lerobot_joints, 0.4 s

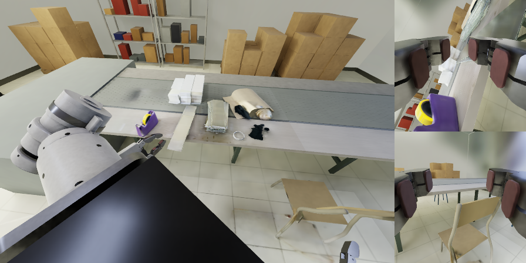R joints 61 -115 103 89 -39 44 -165, 457 -411 166, 99 2 13, 2 -100 1, 101. L joints 58 28 66 -86 68 125 -106, 343 616 83, 100 3 1, 2 -39 -92, 42. Torso joints 343. Base. Head 42 46. Camera 46 40 782, 52 46 -72, 67 -74 2
{"right_j1.pos": 60.7, "right_j2.pos": -115.2, "right_j3.pos": 102.6, "right_j4.pos": 88.9, "right_j5.pos": -39.2, "right_j6.pos": 44.4, "right_j7.pos": -165.3, "right_grip.pos": 100, "left_j1.pos": 58.4, "left_j2.pos": 28.4, "left_j3.pos": 65.5, "left_j4.pos": -85.9, "left_j5.pos": 67.5, "left_j6.pos": 124.7, "left_j7.pos": -106.3, "left_grip.pos": 42, "t1.pos": 342.8, "forward.pos": 0.0, "left.pos": 0.0, "turn_left.pos": 0.0, "pan.pos": 41.8, "tilt.pos": 45.9}

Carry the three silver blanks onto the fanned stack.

{"right_j1.pos": 60.7, "right_j2.pos": -115.2, "right_j3.pos": 102.6, "right_j4.pos": 88.9, "right_j5.pos": -39.2, "right_j6.pos": 44.4, "right_j7.pos": -165.3, "right_grip.pos": 100, "left_j1.pos": 66.0, "left_j2.pos": 35.0, "left_j3.pos": 68.7, "left_j4.pos": -72.7, "left_j5.pos": 60.6, "left_j6.pos": 128.5, "left_j7.pos": -95.3, "left_grip.pos": 39, "t1.pos": 342.8, "forward.pos": 0.0, "left.pos": 0.0, "turn_left.pos": 0.2, "pan.pos": 41.9, "tilt.pos": 45.9}
